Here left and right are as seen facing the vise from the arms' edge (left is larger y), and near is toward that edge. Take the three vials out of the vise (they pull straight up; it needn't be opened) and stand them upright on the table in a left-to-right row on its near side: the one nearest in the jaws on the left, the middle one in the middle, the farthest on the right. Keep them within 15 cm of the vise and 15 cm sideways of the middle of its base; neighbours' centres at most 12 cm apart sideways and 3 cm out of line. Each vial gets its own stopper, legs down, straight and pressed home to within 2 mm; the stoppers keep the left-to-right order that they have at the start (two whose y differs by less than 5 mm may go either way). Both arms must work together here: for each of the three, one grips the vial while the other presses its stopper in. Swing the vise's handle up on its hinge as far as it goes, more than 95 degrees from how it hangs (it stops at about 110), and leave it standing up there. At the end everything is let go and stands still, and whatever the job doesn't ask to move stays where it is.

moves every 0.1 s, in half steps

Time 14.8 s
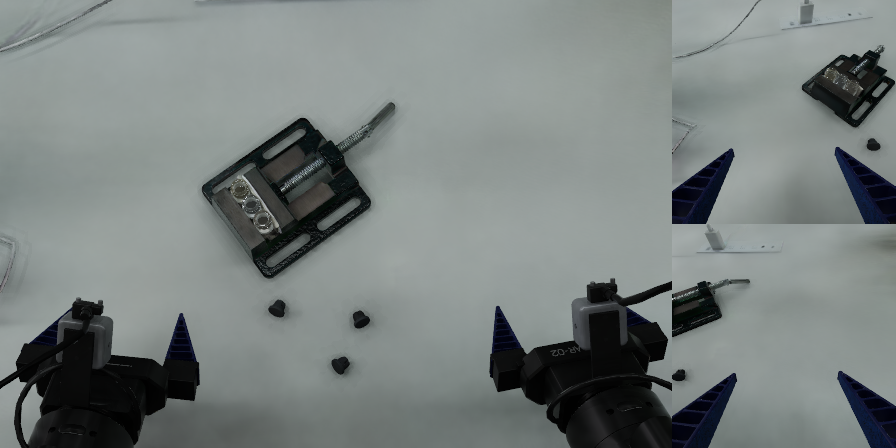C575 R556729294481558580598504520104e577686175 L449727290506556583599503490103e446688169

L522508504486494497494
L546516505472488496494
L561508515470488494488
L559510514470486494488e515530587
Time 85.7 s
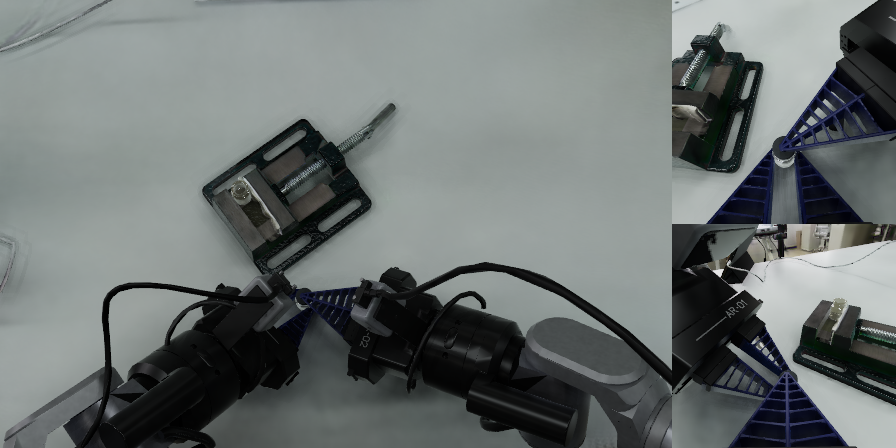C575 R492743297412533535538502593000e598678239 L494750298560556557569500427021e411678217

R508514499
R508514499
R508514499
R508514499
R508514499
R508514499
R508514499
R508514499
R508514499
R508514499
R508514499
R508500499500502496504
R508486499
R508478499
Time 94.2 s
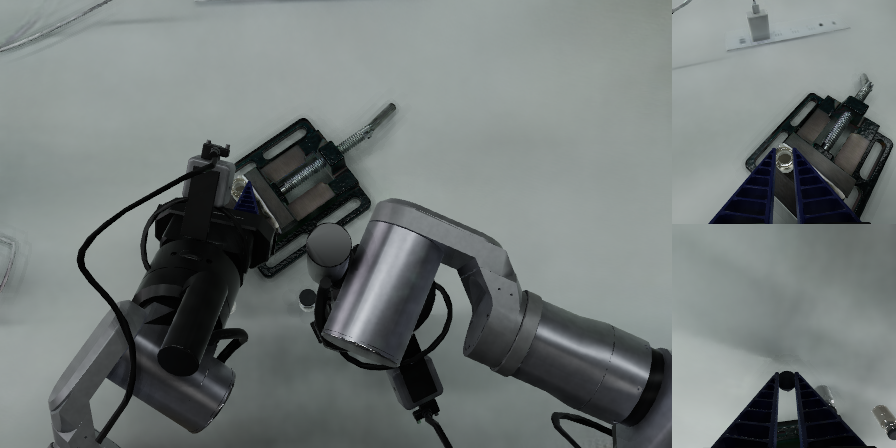C575 R510744290501600499411500455018e570673258 L475738328517558580598500479018e430690217

R498458500 L507438509
R498470502 L509444511506502498490
R498490504 L508480503
hold
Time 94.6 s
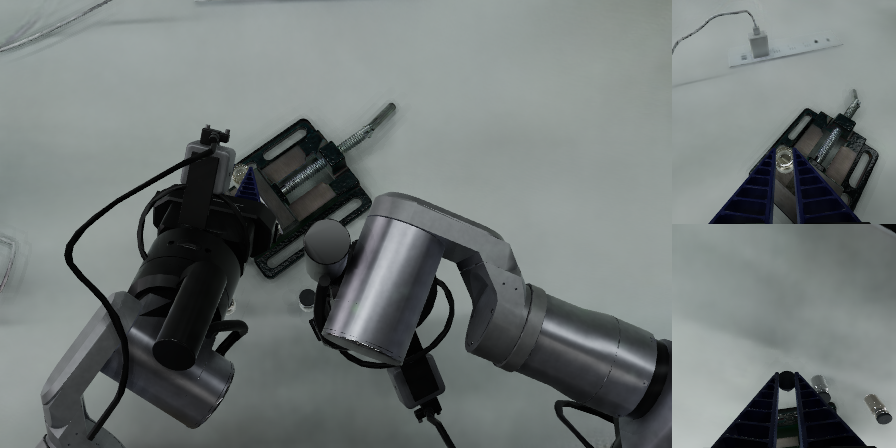C575 R510740290501600500411500455018e570671259 L476730330518556581598500478018e429689218

hold
R498498500500456500504 L500500498500500500504
R498498500500410502500
R504498504502400500500
R504500504502400500500
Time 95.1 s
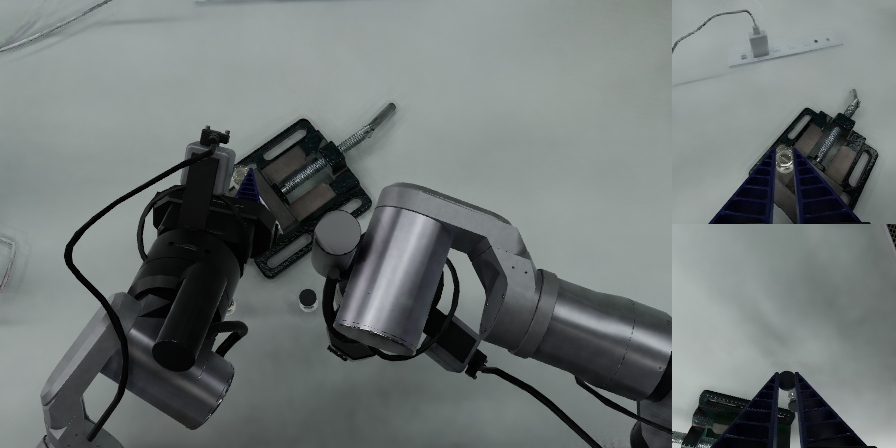C575 R509740290500600500456500410018e573667262 L476730330518556581598500478018e429689218

R502500502500398500500
R504500504500400498500
R502500504502400498500
R502500504502400500500
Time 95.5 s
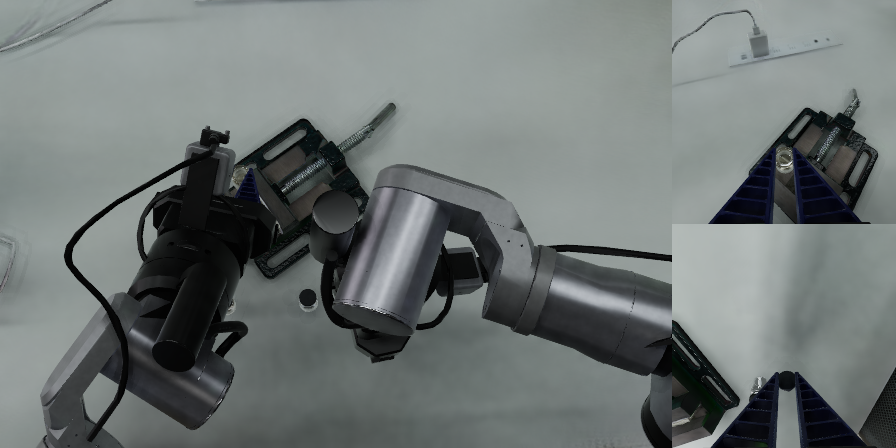C575 R509740290500600500533500405018e572661266 L476730330518556581598500478018e429689218

R502500502500400500500
R502500504500400498500e481492507
R500500502500400498500e480496504
R498498500500400500500
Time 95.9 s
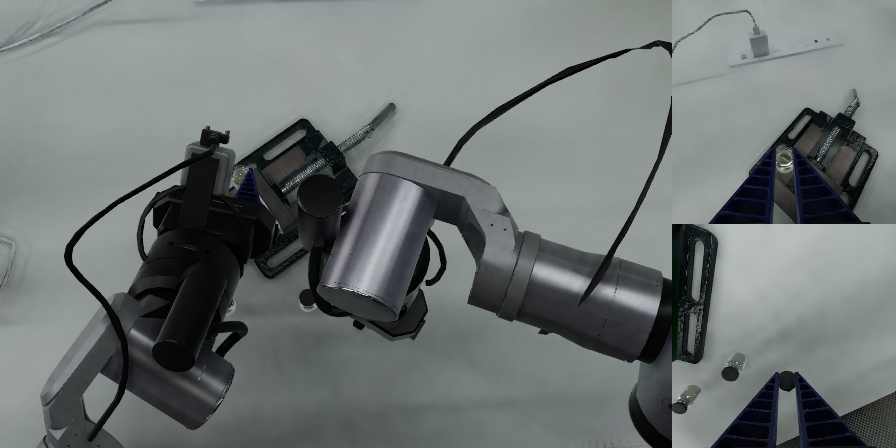C575 R510740290500600500590500456018e568659268 L476730330518556581598500478018e429689218

R500498502500400500500
R498500502500400500500
R500500500500400500500
R500500500500398500500e488498501
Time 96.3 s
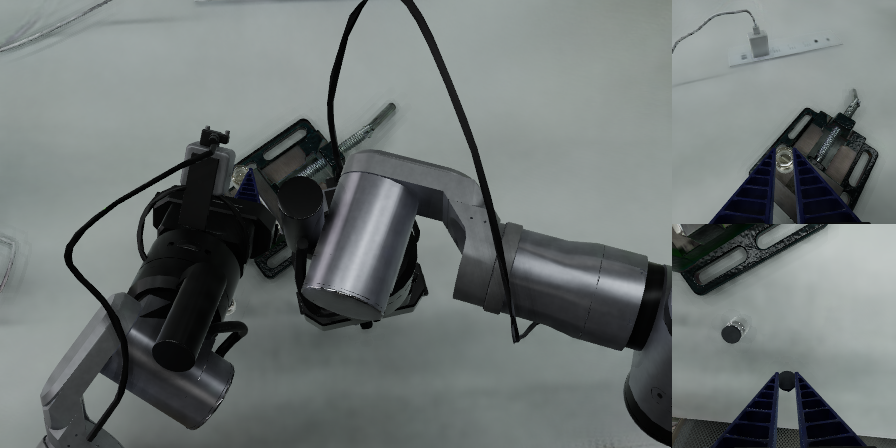C575 R510740291500600500595500533018e567656269 L476730330518556581598500478018e429689218

R504500502513438509500e535510495
R508498501525480520500
R512498497526486524500
R509498493526484524500
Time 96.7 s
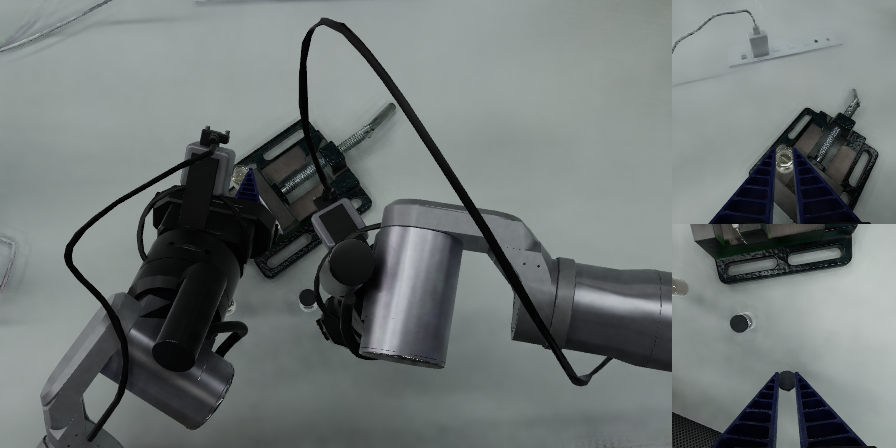C575 R512740293486598517585504552018e580657267 L476730330518556581598500478018e429689218

R512498495526486524500
R511498493526484524500
R511500493521488520500 L525500482500510500500
R507500488517490515500 L551500466500518500500
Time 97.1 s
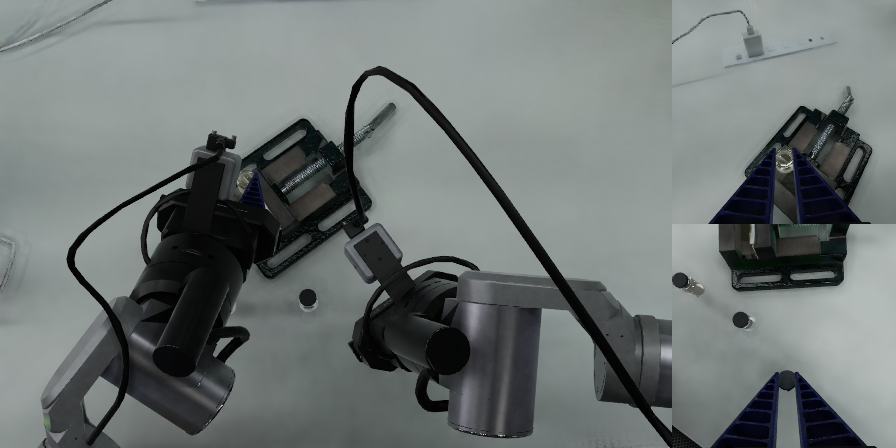C575 R514739293469589532579506561018e595659260 L479730327521556580597501474018e428689218

R506498494517490515500 L561502457500520500500
R505502492509494511500 L540500473500514500500
R506502494509494509500 L540500471500514498500
R504496498515492513500 L551498464500518500500
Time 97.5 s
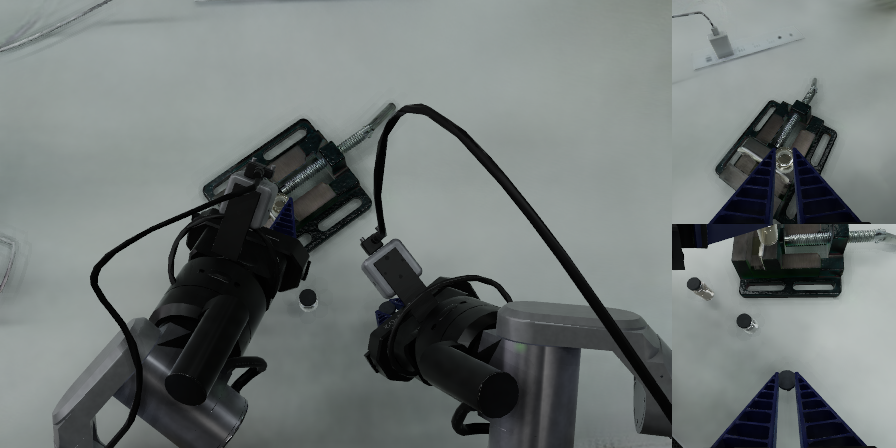C575 R515739293459582540575506565018e603660254 L489730321531556577593501463018e427689216

R510500495517492515500 L562502455498520500500
R505502492509494509500 L538500473500512500500
R506502494509494509500 L538506471500514498500
R504496500517492515500 L553508462500518500500
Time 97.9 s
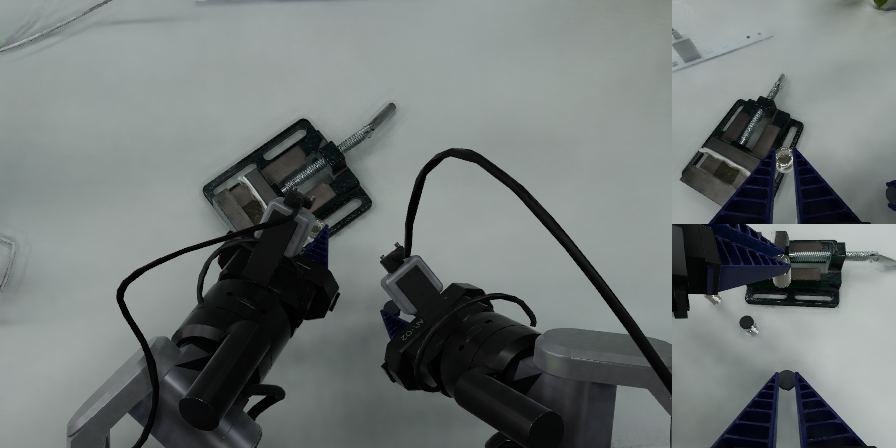C575 R516738294451575545572506569018e608661248 L497730315538555574589501454018e427689215

R512502495515492515500 L559512456498520500500
R506500496509496509500 L540506473500514498500
R508500503511496509500e517512465 L536512475500514500500
R506496502515492513500 L547526465500518500500
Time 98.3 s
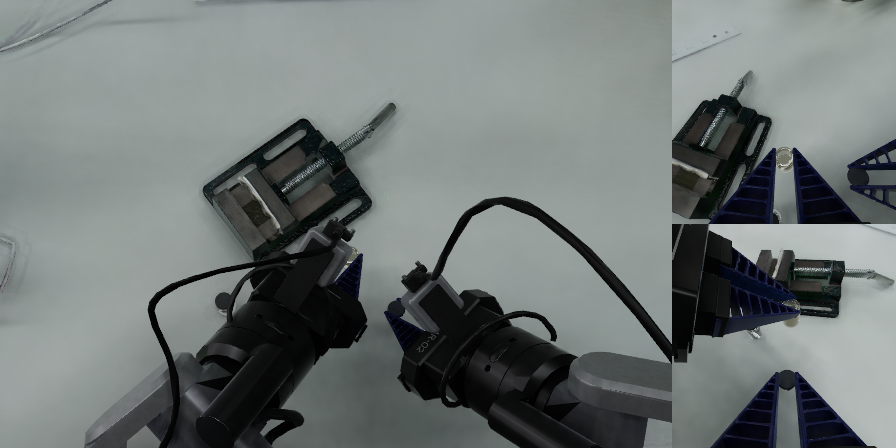C575 R517738293442565549568505574018e613662240 L506733308547556569583500444018e427689215

R516502501515494513500 L555532460500520500500e510506497
R510502503511496509500 L534520474498512500500
R512504501513494511500 L528532480498516500500
R510496505519492517500 L527546482500522500500
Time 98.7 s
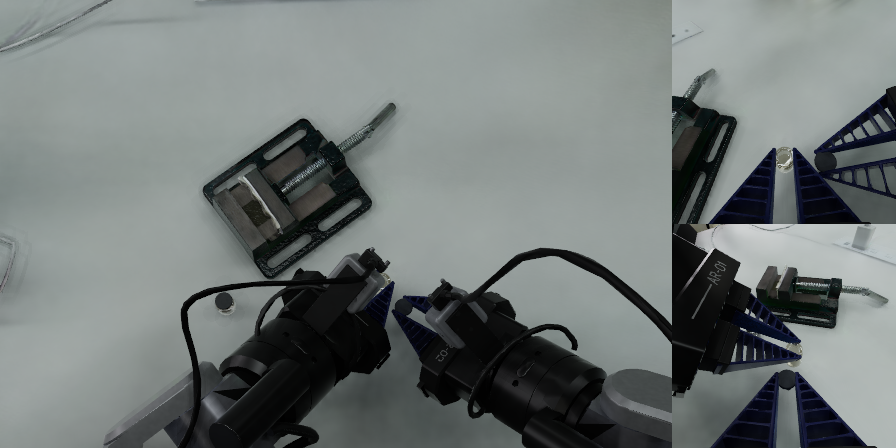C575 R518737294433553552563502578018e617665231 L515738301556556562574500433018e428689216

R514504501513496513500 L519544483500518502500
R507498509511484513500 L507532490500510502500
R505494510511472515500 L504520494
R505492516507466511500 L504512494498500500514
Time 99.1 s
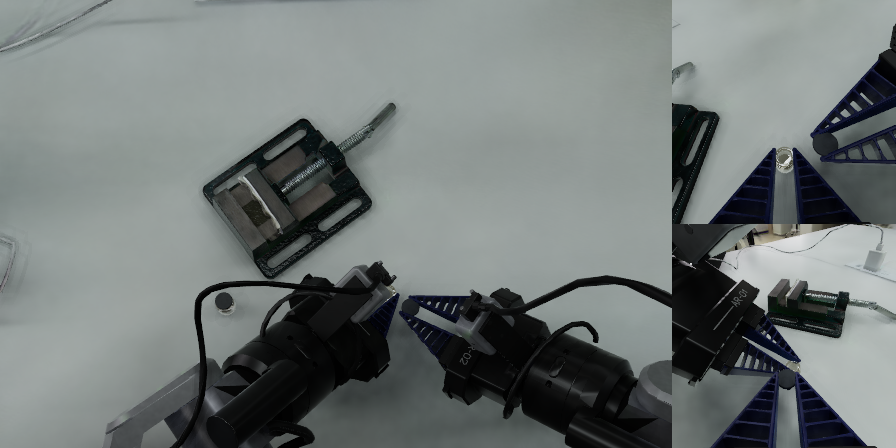C575 R520737294420540545550502587018e617666227 L518745299560556557569501427020e427688219

R511504517504464506500 L502504498498500500511
R507512513502480502500 L500502500500500498506
R506522506
R496512496 L498510500
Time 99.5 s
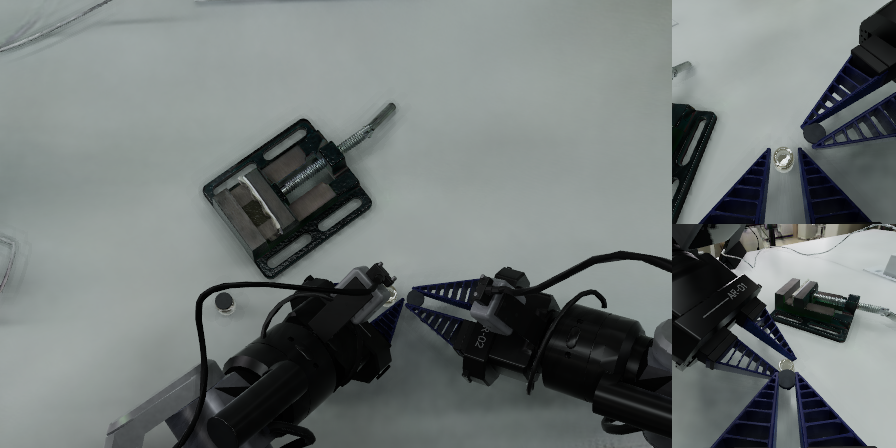C575 R521739296415538535539502592018e615665234 L518746299560555557569500427029e427688219

R500504498 L498514500
L500516498
L502514498
L500510498
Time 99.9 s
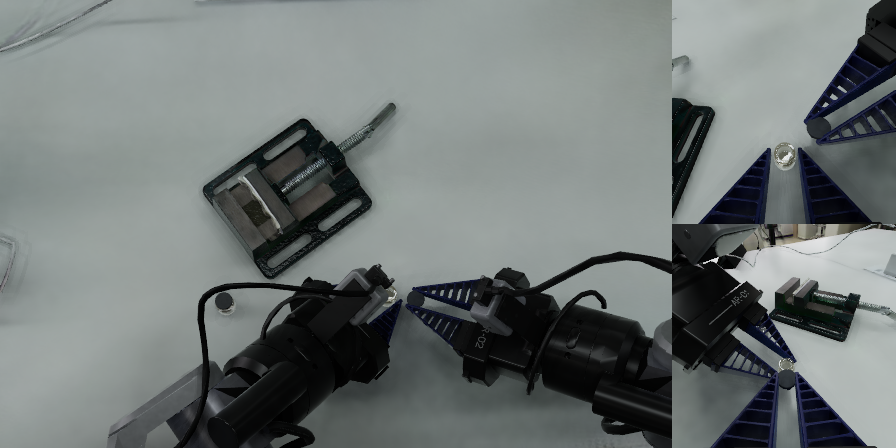C575 R521740296415538535539502592018e615665234 L517748299560556557569500427029e428688218

L500510498
L500512498
L500512498
L500506498498500500494
